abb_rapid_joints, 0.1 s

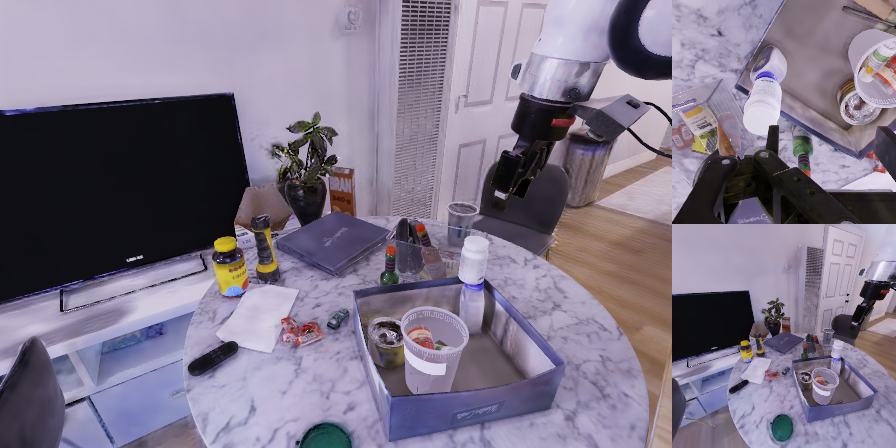R joints 1 -30 5 -151 -1 133 7, 420 34 365, 17 -4 -98, 4 100 -4, 72. Camera 238 598 591, 66 -61 -45, -69 -72 -3
MoveAbsJ [0.8,-29.6,5.1,-151.3,-1.3,132.8,7.5], vmax, fine, tool0;
g_MoveTo 71.5;

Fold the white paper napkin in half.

MoveAbsJ [2.3,-22.3,5.9,-147.0,-0.2,137.4,7.1], vmax, fine, tool0;
g_MoveTo 72.1;
